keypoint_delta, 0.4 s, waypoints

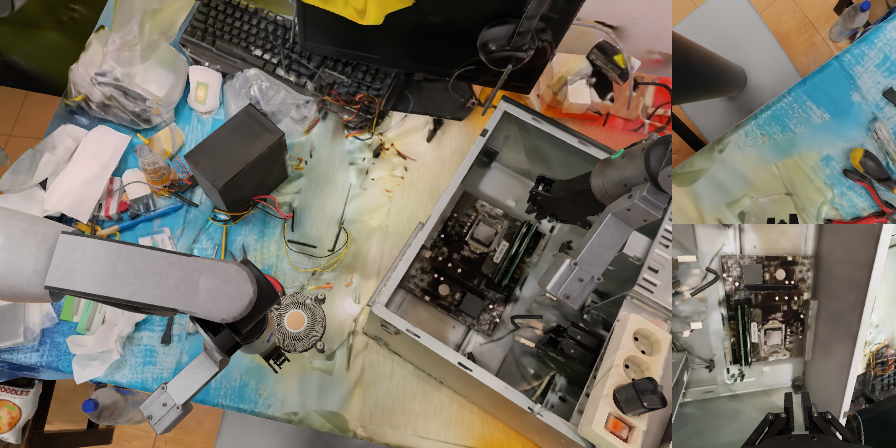R 271 624 260, -18 96 21, -83 -26 49, 7. L -102 772 96, 1 100 -2, -69 3 72, 13. Camera 883, 0 93 36, 100 0 0

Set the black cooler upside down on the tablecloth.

R505516508525501495532508492 L504530498505499497487500515
